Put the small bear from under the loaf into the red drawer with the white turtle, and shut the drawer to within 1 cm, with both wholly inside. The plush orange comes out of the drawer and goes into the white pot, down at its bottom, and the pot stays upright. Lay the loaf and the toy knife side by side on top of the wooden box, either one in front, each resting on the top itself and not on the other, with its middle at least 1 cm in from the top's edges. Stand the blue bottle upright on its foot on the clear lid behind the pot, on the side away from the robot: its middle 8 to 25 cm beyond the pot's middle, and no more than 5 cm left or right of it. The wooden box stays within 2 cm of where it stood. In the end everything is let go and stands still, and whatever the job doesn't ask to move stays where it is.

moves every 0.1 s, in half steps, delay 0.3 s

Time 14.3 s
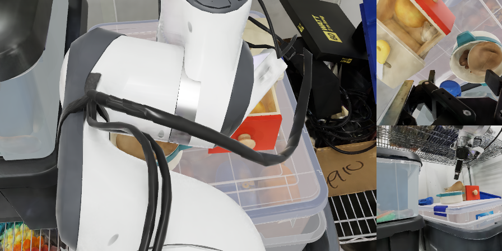C552 R494658385488592538439523425080e499588241

R484494476497498486500
R484494479497500489500
R489494480499500490500
R490494482499502490500
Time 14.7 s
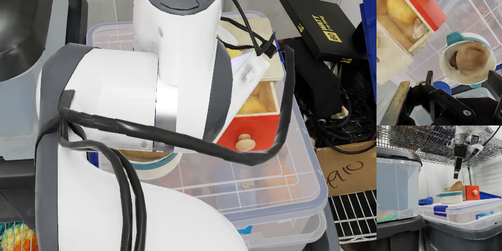C552 R490659381492593535444525421086e499588239

R492494483500502489500
R493492484499502490500
R496492490500502492500
R501490493500504494500
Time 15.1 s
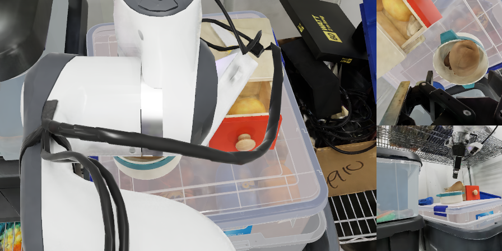C552 R488659378494594534448526419086e498587237

R504490496501506496500
R506492497501506496500
R506492497501506496500
R503492497501506496500
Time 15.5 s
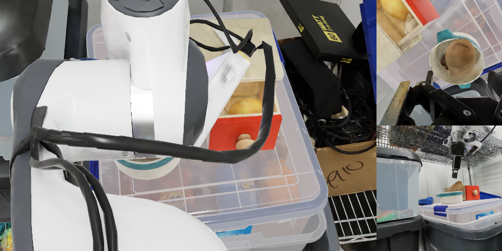C552 R486659377496594533450526418086e498587237

R500494497
hold
hold
hold
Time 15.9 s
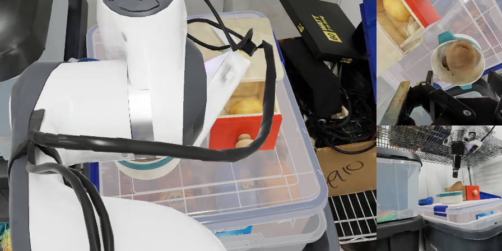C552 R487658377498594533448528419086e498587236

hold
hold
hold
hold
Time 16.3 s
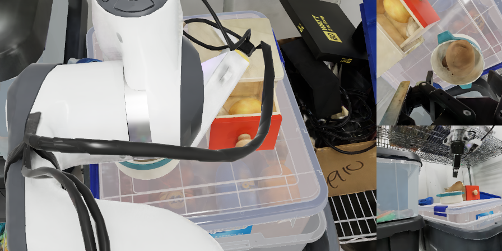C552 R487658376499594534448528420086e498587236

R501526501494498500500
R501546501487496499500
R503558503484496499500
R501560510484494499500
R501542516490494499500
R501532521494494500500
R501524524
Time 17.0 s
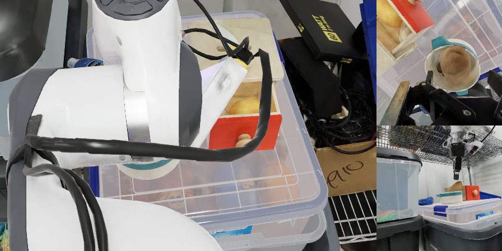C552 R487663374500596528448524418086e498587237

R500520525
R501520527
R500520528
R501520530
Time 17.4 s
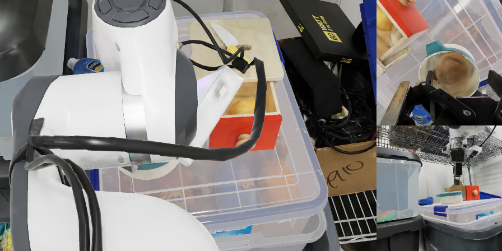C552 R487669374501597525449522417086e497588240

R500520531501496504500
R500518531503496506500
R500512531504496504500
R500506531504496504500
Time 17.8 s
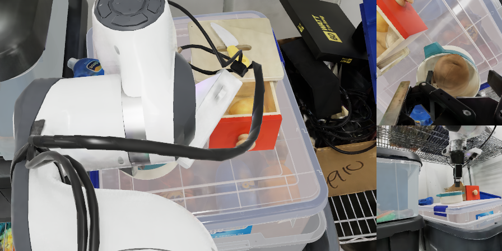C552 R487671374502597523449521417086e497588241

R500502528504496504460
R499502527504496504460
R499502527504496504460
R499502524504498504460
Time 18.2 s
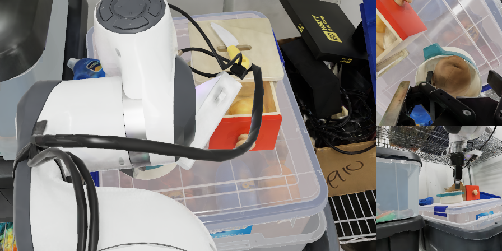C552 R487673374502597523449520416085e496589242

R499504518503498503460
R497502511501500501460
R497502506500500500460
R499500501500500500460
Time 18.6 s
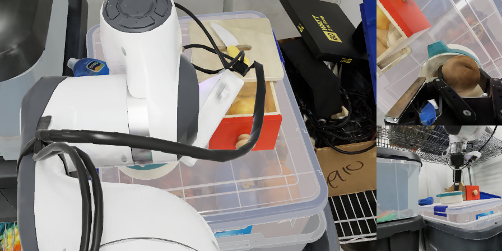C552 R487673377500597525450521416053e496589243

R499500499500500500460
hold
hold
hold
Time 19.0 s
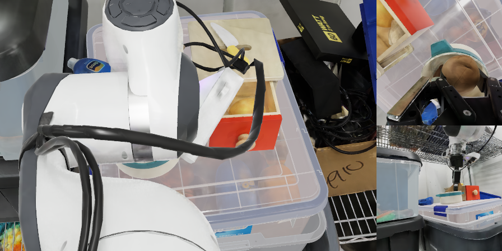C552 R487673378500597525450521416049e496590244

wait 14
R506456494
R511414492504500501490
R531384492510504504490
R548368492513508507490
R572398499517516514490
R585436506518522518490
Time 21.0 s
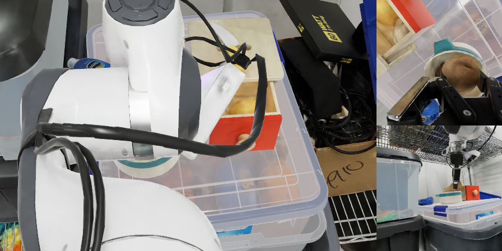C552 R488668379499596527449523417049e497589242

R575472510516520518490
R576494517518520518490
R575500521521522521490
R562500517518518518490
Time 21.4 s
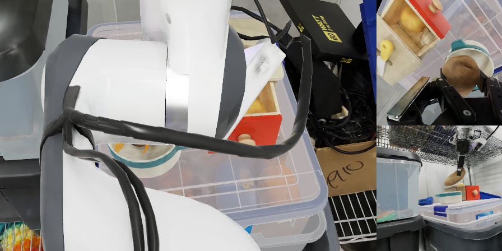C552 R498652379495593537441527424049e500587236

R571494514520520520490
R575490516523520520490
R565488514521518518490
R571490517521518518490
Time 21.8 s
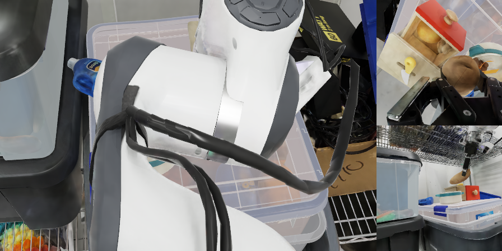C552 R509651382491588546430527434049e503586234

R574490523523520520490
R564490521520518517490
R561496541516518516490
R555498561514518514490
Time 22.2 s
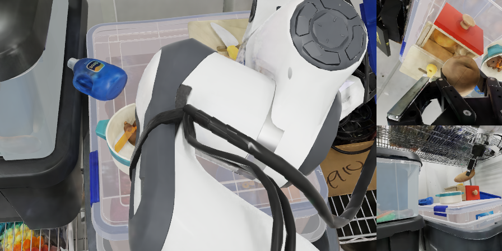C552 R520650385487581557420526446049e504586233

R554502582514518514490
R544504603510516510490
R535508617504512507490
R528508627503510506490
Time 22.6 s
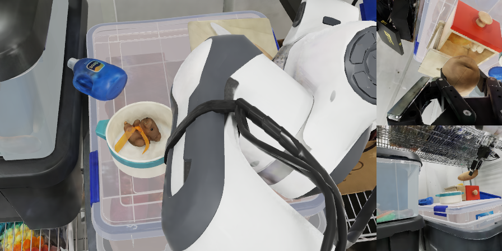C552 R529648389486574566412521457049e505587235

R517506607501508504490
R508512599499506504490
R500516591499504504490
R496514583499502504490
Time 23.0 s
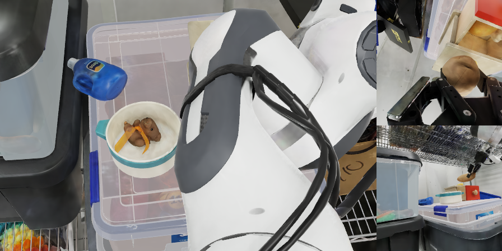C552 R534649401487571570408518465049e504590246

R494514574497502506490
R494510557
R490512547
R487514538
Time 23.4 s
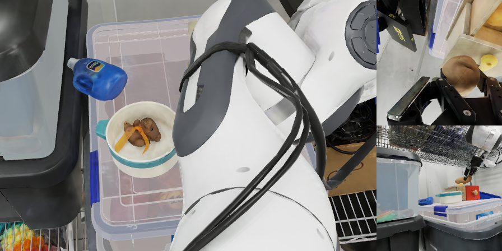C552 R535651411489570570407517468049e503595255

R483514534
R483516531
R482516530
R483514528
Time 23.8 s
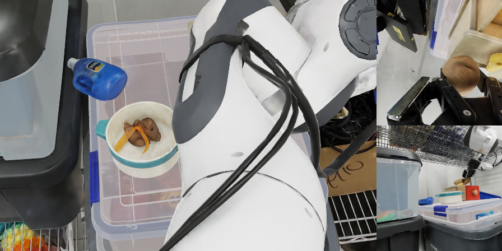C552 R535653415489570570406516469049e503598260

R484514530
R487510527
R490506524
R490502521
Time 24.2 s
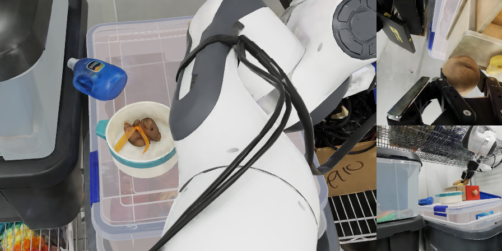C552 R534656417488571570406515469049e503599262

R491502520
R491502517
R494504511
R496502504
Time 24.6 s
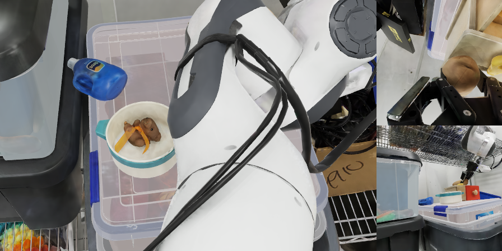C552 R533656418488571570406515469049e503600263

hold
hold
R500500497
hold
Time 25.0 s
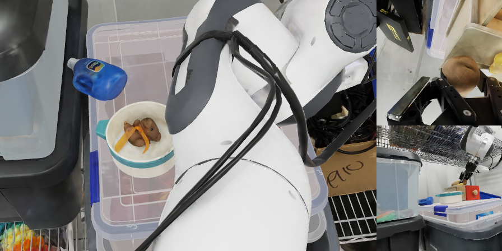C552 R532657421488571570406515468049e502601265

hold
hold
hold
hold
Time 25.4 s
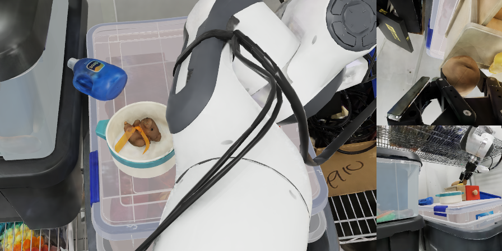C552 R532657420487571569406515468049e503602265

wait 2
R500500497500500500521
R500500497500500500521
R500500497500500500521
R500500497500500500515
R500500497500500500506
hold
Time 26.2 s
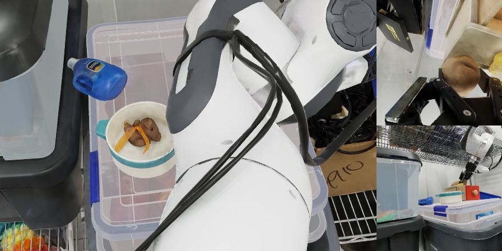C552 R532657420487571569406515468059e503602265

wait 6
R511488472
R524476448
R534464426
R527466434
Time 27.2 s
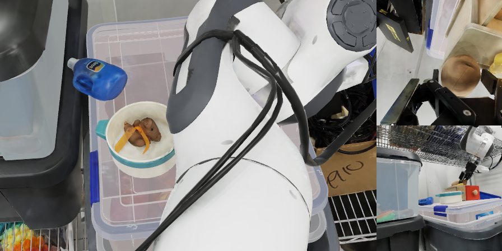C552 R533657420487571569406515468070e503601265

R489474429497494494500
R455486429493492490500
R439496433492492489500
R422502442489494489500
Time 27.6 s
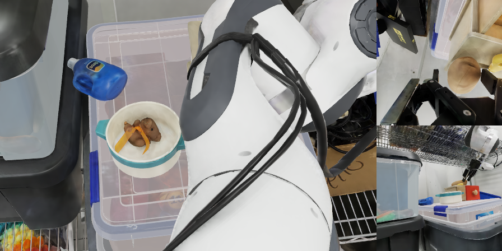C552 R537653414488571570406514470070e503597259

R417506450490496487500
R415508457489498486500
R439506470494500489500
R439504473494500489500
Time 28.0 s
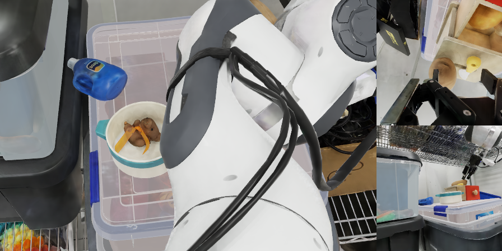C552 R528652406487574566408515465070e502593252

R439504473496500487500
R426504472494498486500
R442500479497498489500
R436500479497498489500
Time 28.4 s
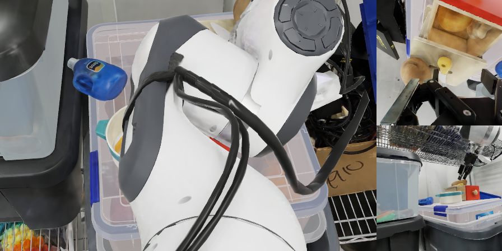C552 R516654401489579561409517462070e500591247

R435500477496498487500
R422502473493498487500
R436500479496498490500
R434506476492498492500
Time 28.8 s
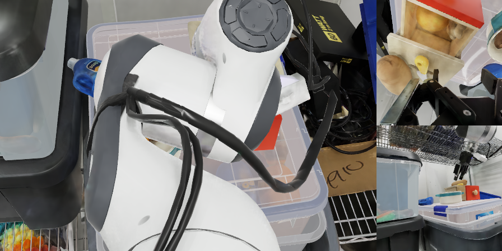C552 R506655397491582557411519459070e499590244

R434512473487498490500
R432514472486498489500
R442510479490498490500
R455514486489500492493
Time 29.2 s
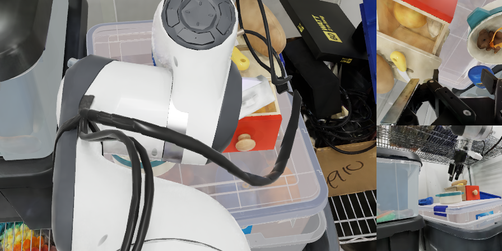C552 R495657394494585553412521457070e497589242

R469518489487500493493
R477520494487500493494
R482518501489500494500
R483514508492502494500
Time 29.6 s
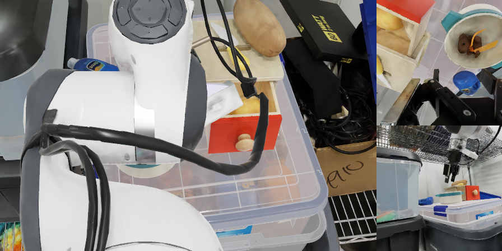C552 R486661389495589546413519454065e496589242

R484512516493502493500
R484510518496502493500
R484508518496502493500
R487508518496502493500
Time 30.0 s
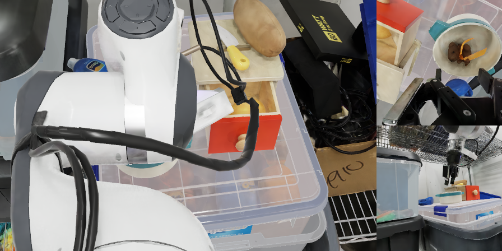C552 R483665386495592540414516452062e495589243

R489506517496502493500
R493502518497502494500
R496498521500502494500
R497494523501502493500
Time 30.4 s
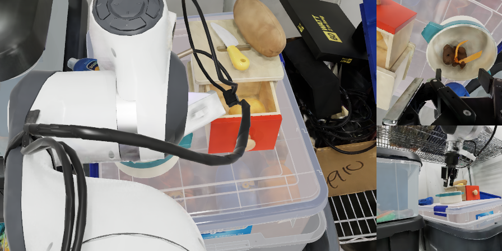C552 R481667385495593536414515452062e494590244

R499494521503502494500
R499494521503500494500
R499494521503500494500
R499494518
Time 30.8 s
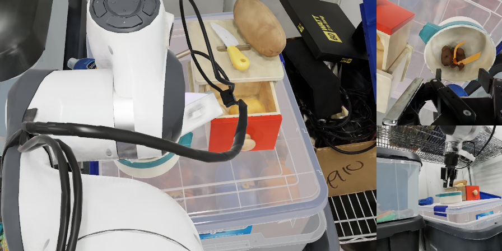C552 R480668385496594535414514452062e494590245

R500498514
R500500508
hold
hold
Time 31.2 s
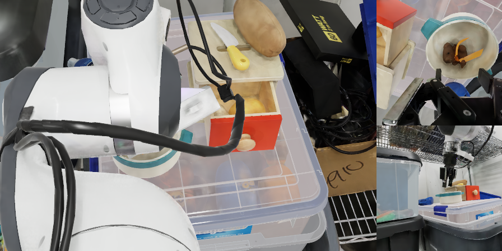C552 R480667387497593536414516452062e493591246

hold
R503498497
R503498497
R503498497
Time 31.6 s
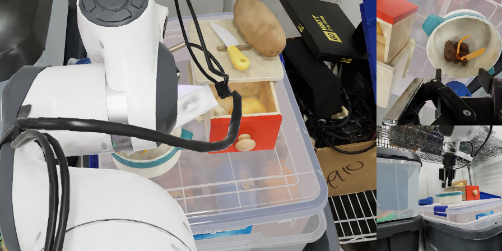C552 R480668388498593536414517452062e493591247

R501498496
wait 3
R503528494489498500500
R506552494477496500500
R506558500477496500500
R503562514483494500500
R496560521489494503500
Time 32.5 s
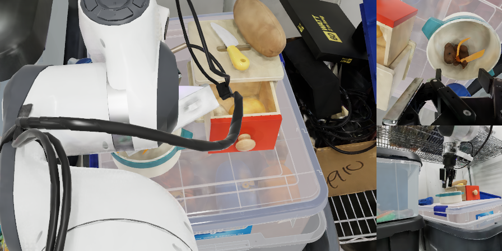C552 R481669387499594533414516452062e493591247

R491554523492494503500
R491542520494496503500
R490532518496496504500
R489526517499496504500
